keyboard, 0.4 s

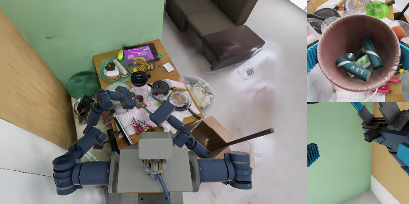R -17 910 515, -75 0 66, -66 -2 -75, 92. L -94 993 580, 63 72 30, 43 -1 -90, 80. Camera 1288, 1 87 49, 100 -2 0

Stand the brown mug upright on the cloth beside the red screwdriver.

R> d4 r1 s3 L> a2 f23 q2 x41
